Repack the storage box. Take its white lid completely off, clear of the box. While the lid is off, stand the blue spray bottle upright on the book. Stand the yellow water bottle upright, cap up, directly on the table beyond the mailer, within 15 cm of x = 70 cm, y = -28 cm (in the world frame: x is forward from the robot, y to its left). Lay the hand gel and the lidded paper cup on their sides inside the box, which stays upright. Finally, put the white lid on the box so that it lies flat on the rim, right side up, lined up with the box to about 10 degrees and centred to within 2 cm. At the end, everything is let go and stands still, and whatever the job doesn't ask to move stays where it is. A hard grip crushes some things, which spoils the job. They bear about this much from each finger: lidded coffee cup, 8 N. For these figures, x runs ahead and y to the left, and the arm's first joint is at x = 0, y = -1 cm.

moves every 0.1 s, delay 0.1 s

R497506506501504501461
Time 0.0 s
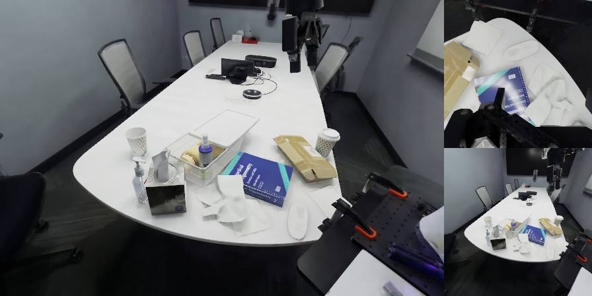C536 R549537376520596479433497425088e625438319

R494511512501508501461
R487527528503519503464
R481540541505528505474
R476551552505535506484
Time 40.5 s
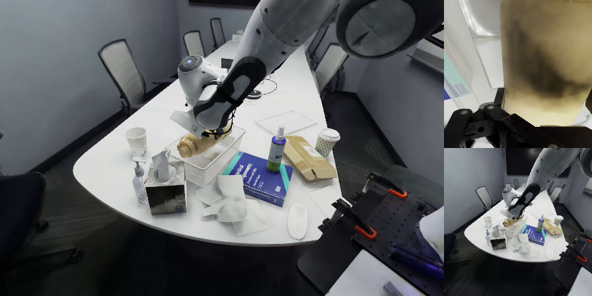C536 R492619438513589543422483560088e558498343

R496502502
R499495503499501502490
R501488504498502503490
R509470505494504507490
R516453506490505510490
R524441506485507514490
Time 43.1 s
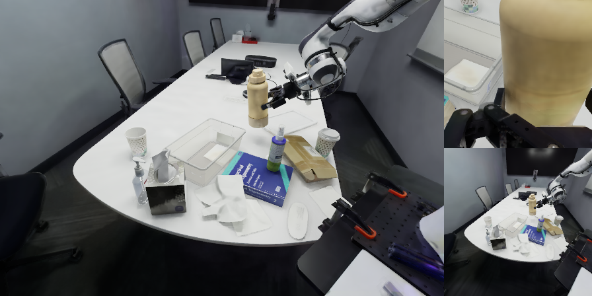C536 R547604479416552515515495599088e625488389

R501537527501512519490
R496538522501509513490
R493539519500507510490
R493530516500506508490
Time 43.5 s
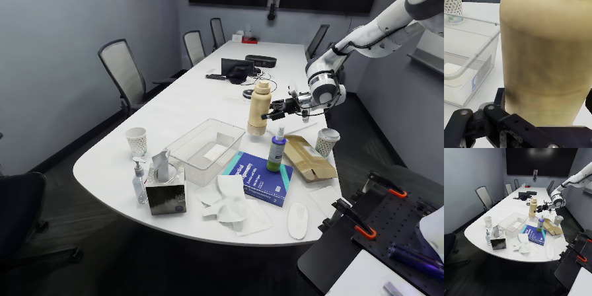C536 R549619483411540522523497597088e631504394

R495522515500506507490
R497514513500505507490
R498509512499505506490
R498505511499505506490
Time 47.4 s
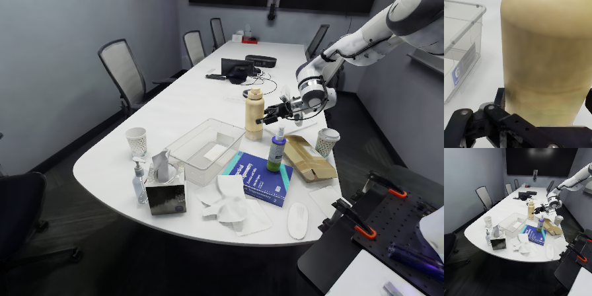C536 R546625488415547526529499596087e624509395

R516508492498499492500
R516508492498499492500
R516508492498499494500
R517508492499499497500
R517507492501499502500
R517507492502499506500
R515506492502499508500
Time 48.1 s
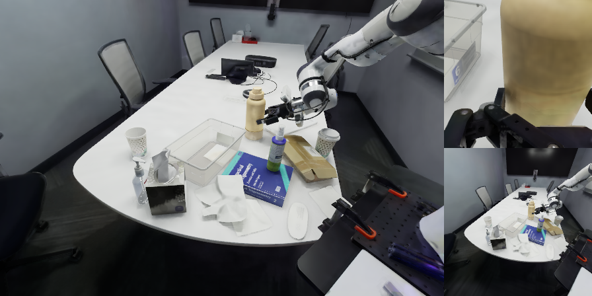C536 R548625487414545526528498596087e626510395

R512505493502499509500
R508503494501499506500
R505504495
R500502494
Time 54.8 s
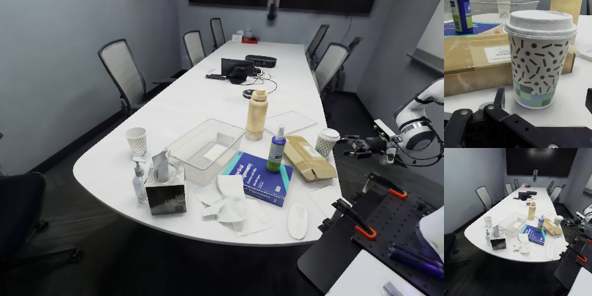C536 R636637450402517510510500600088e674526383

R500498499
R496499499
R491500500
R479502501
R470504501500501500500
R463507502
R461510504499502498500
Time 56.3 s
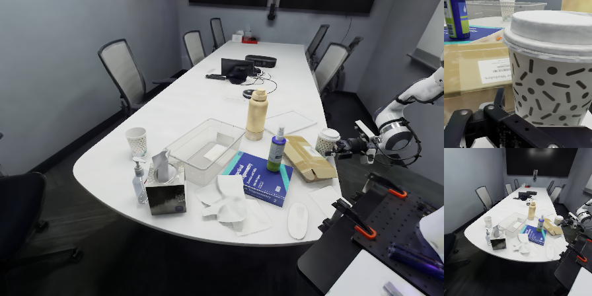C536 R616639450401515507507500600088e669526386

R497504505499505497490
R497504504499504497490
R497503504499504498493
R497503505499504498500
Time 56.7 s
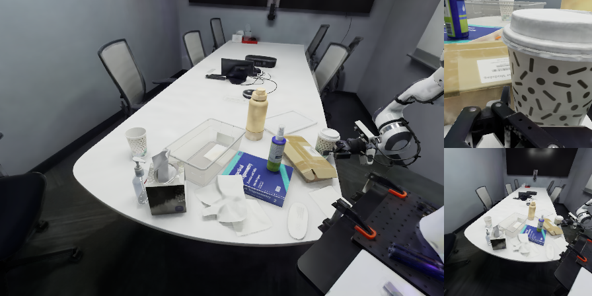C536 R616640451402516508508500600078e668526387

R497502503499503498500
R498500501
hold
R501498500
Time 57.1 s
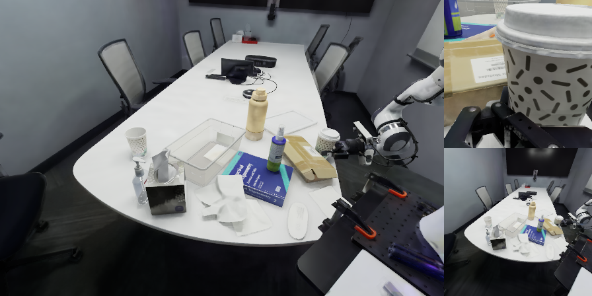C536 R615641452402517511511500599078e668525387

R502499499
R502500499
R502501499
R501502499
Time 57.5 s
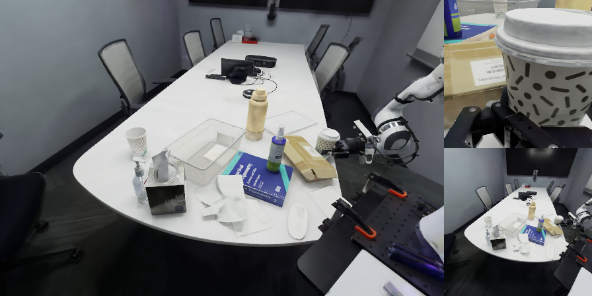C536 R615640452402518511511501599078e668523387

R500498500
R500495500
R499488500
R499482500
R500473500
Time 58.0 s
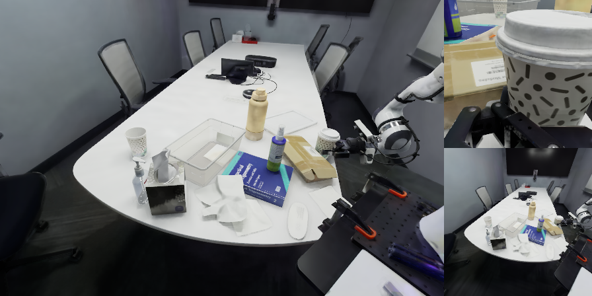C536 R615638452402518511511501599078e668521387

R500466499
R500460499
R499455498
R499461497
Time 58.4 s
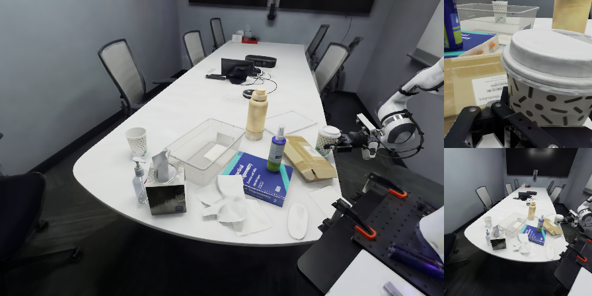C536 R615629453402518511511500599078e668514387

R499469496
R499480496
R499489497
R500495498
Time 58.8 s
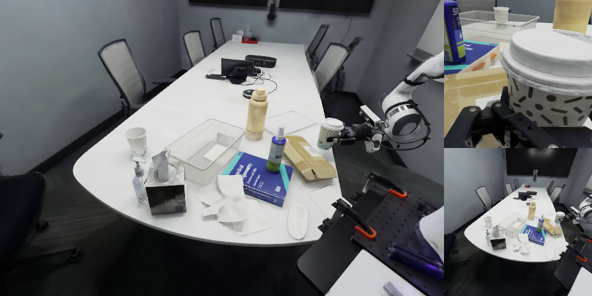C536 R615622452402518511511499599078e667507386

R501497499
R501497500
R501497501
R501497502
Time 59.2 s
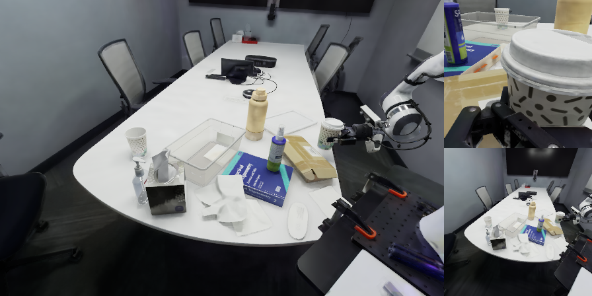C536 R615622451402518511511500599078e667506386

R501497501
R501497501
R500497501
R499497501
R498497501
R499498501
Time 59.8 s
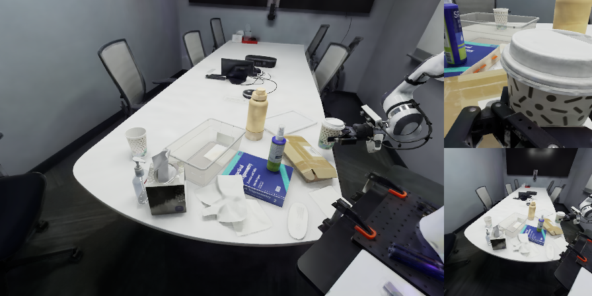C536 R615622452402518511511501599078e668506386

hold
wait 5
R500494500
R500487500
R493470499500499499500
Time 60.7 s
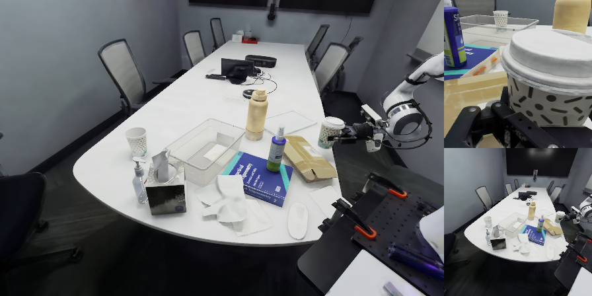C536 R615620452402517511511500599078e668504385

R486456498500498497500
R468447495500496494500
R452444493499494491500
R438448491499492487500
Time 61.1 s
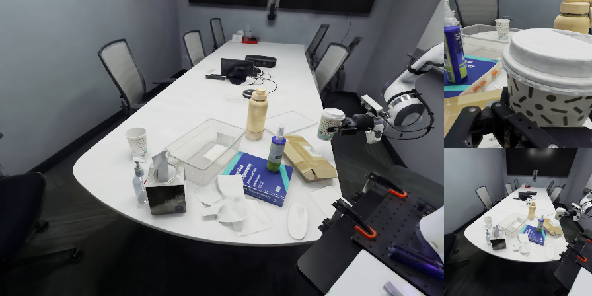C536 R609607453402517507508500600078e664494384

R430453490500490484500
R425458489501488482500
R424461489502487481500
R424463490503486480500
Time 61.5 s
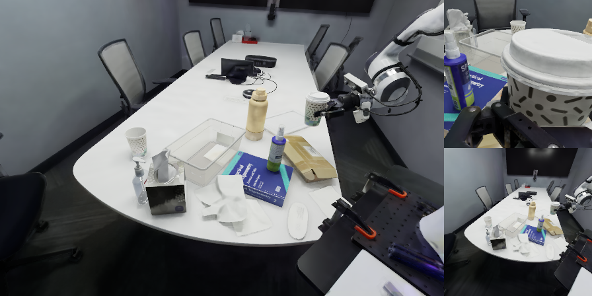C536 R586591453404529495494499600078e650479382

R424465489503485479500
R426470487504484479500
R427474487505483479500
R429485485506483481500
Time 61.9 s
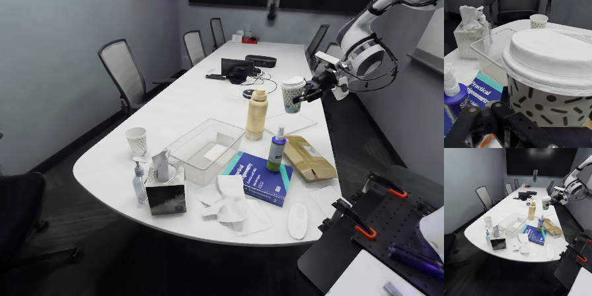C536 R563581450411542482480499598078e637469378

R430493485507484482500
R431507482508485484500
R432517480508486485500
R432525476509486486500
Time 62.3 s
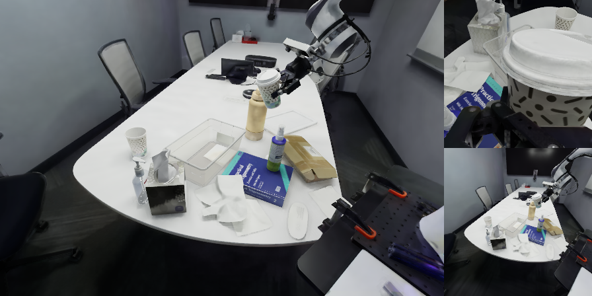C536 R537577442425558469461499592078e622466375

R431530476510486487500
R429534476510486488500
R428536477510486488500
R427536478510486489500
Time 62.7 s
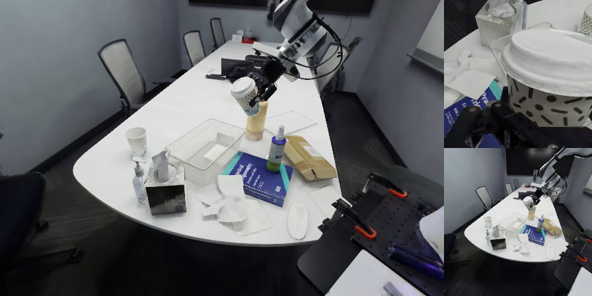C536 R518583433436568464449498586078e611468374

R426536479510486489500
R426536480511486489500
R427538482511485489500
R437545487513483490500
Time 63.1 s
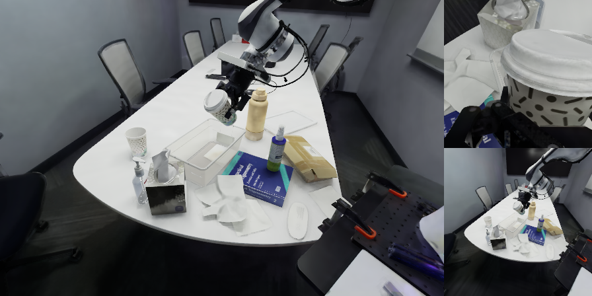C536 R494591420452578461435498576078e595476373

R446552492515480491500
R463564500518476492500
R475572506519472492500
R485575510520470494500
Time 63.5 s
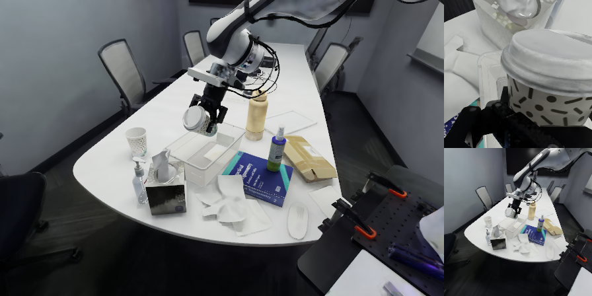C536 R482606415468588464420495560078e582489371

R490575511521467495500
R493568512520467498500
R493562513520468500500
R493555513520470501500
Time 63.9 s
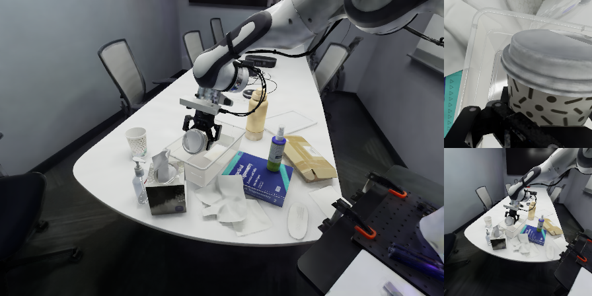C536 R481626416481594472406491532078e574502370

R494551513520471502500
R495545511520476501500
R495540510521481500500
R495531508519486500500
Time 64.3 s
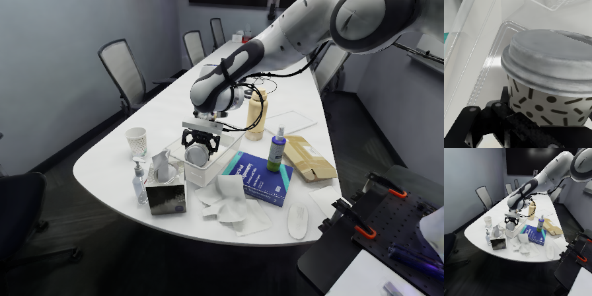C536 R481639418486598484401487510078e570510368

R495524506516488500500
R497514504511491500500
R499508504508493500500
R500504504506494500510
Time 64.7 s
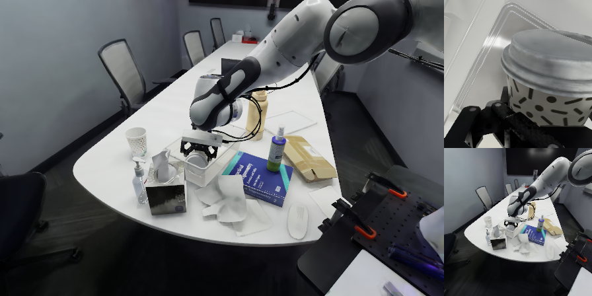C536 R480644418486599493401486503078e568513365

R501503504505494500510
R500503502505494500507
R500503501504494500500
R500503499503496499500
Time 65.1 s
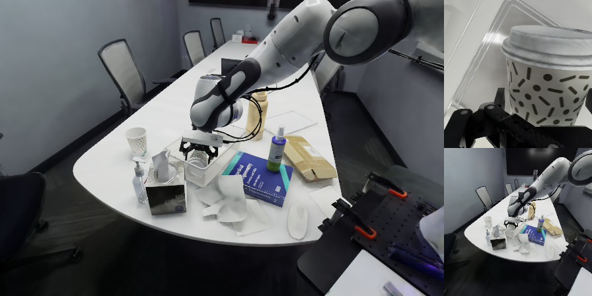C536 R480645420486599495401486500088e568513365

R500502499502497499500
hold
hold
hold
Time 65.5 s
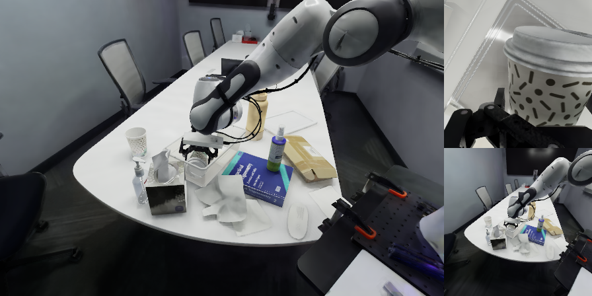C536 R480645419487599497401487497088e567513364

hold
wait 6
R500493500
R500485500
R500466500
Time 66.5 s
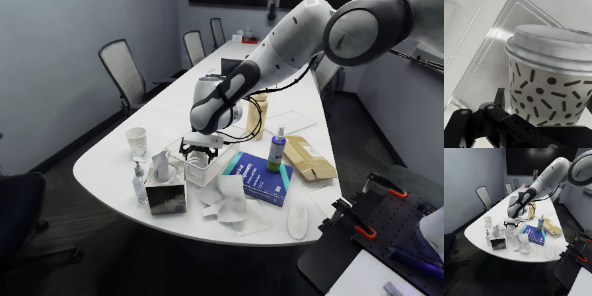C536 R480645420487599497401487497088e567512364

R500447499
R503432497
R506423494
R504423485498501498465
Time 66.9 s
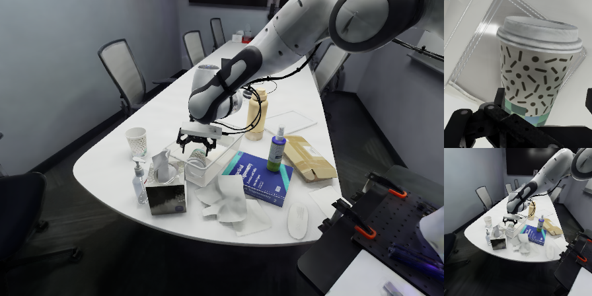C536 R477630422484599499401484497088e568504363

R501426477497501497465
R489433462497501497469
R479439450497501497479
R473446445498499497488
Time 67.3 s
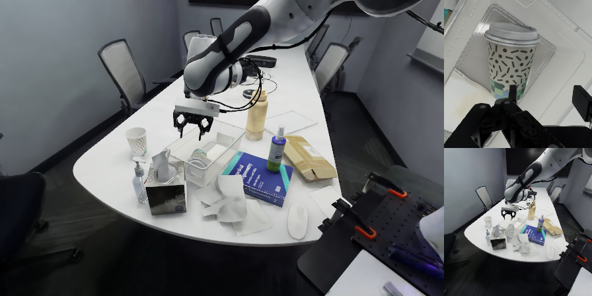C536 R473612418484599499401484496059e570491360

R471451446499498497500
R477463456501490497500
R482474465503483498500
R487486475504475499500
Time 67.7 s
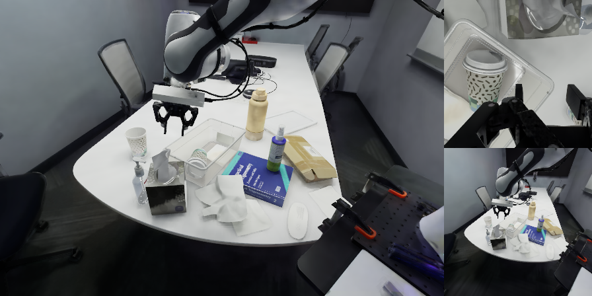C536 R461598402484599499402484487052e568485352

R488493479505469499500
R488496481505466499500
R486497481506465500500
R483498481506464501500
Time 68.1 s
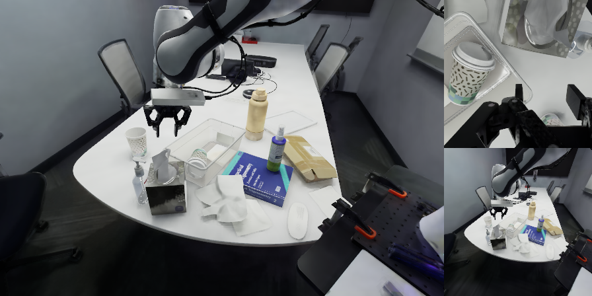C536 R458597396485599500412487455052e567484350

R481499481506464501500
R479499482506464502500
R478500484506464503500
R477501484506464503500
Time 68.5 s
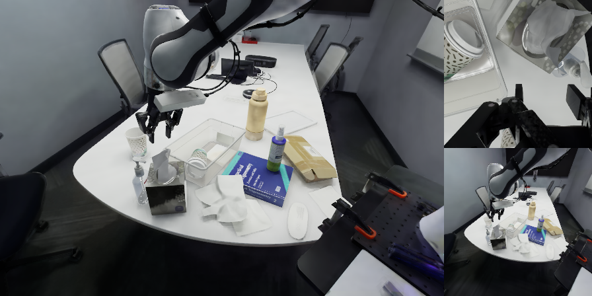C536 R454596389484599501435491425052e566485349

R477501485506464503500
R477501486506465503500
R477501486506466503500
R479500489505471503500
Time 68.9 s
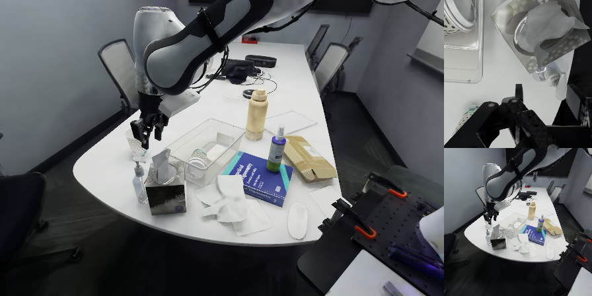C536 R449597383483598502466496406052e565487349

R481500491504475503500
R484500494503481503500
R487500497502487503500
R490500500501492502500
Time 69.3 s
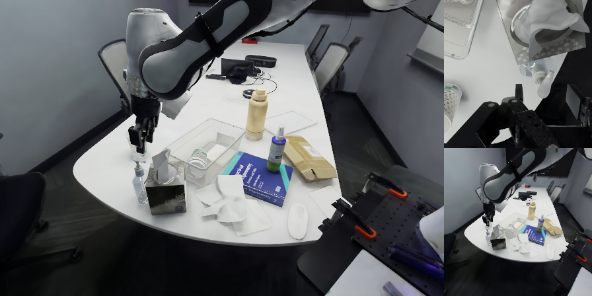C536 R446597380481598502487500401052e564488349

R492499501500496502500
R493498502
R493498501
R493498501
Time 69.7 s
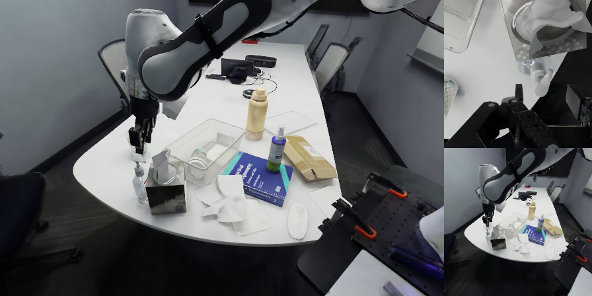C536 R445597380480598502491500400052e564489350

R494499501
R496500501
R498501500
hold
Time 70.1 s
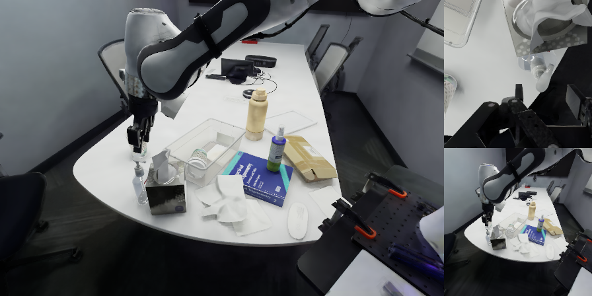C536 R444597381479598501491499400052e564490350

hold
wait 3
R499506499
R497513498
R493529496
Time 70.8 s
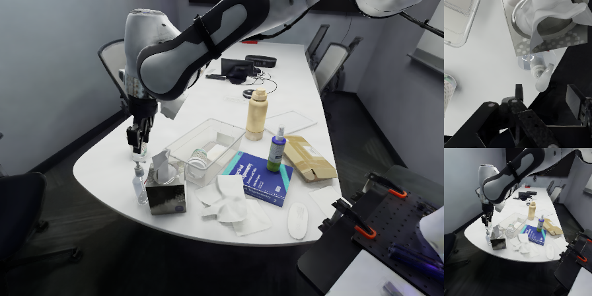C536 R443598380479598501491499400052e563492350

R488542494500499500500
R486549496
R484551499
R485543502
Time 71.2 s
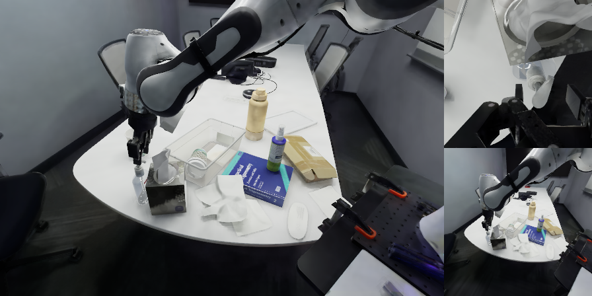C536 R442610378480598499492498400052e561499350

R486533504
R488522505
R489514505
R492507504
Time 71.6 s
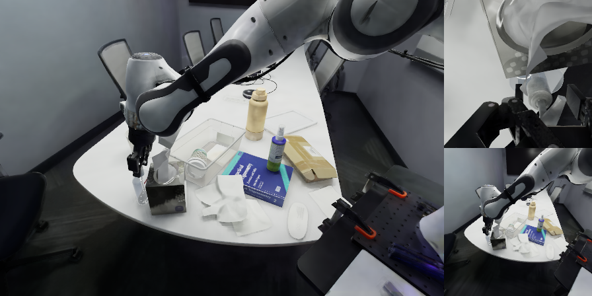C536 R439619378479598499492497400052e558509350

R495503503
R497501502
R499500502503500498500
R500500502503500498500
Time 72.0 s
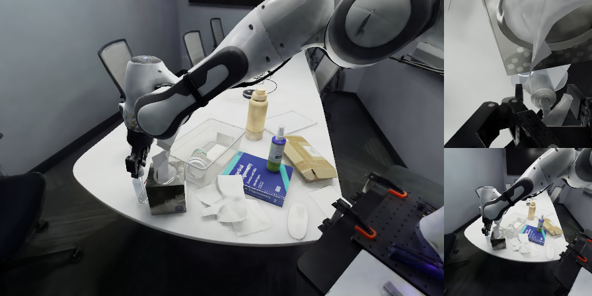C536 R438620379478598499492497400052e558511349

hold
hold
R502501500
hold
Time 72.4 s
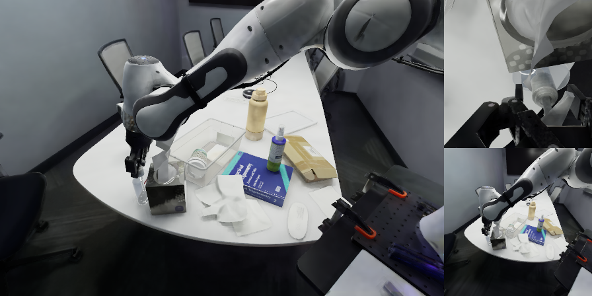C536 R437620379479598502493500400052e557512348

hold
hold
hold
hold
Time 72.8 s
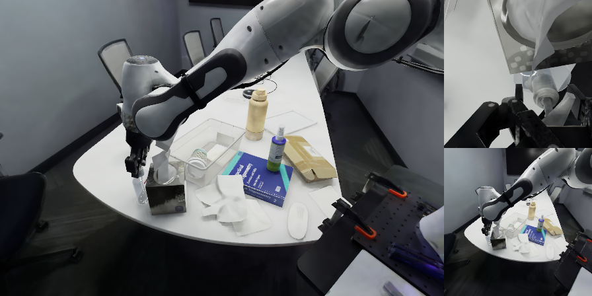C536 R438620380480598502492500400052e557512348

hold
R500500499499500500460
R500500499499500500460
R500500499499500500460
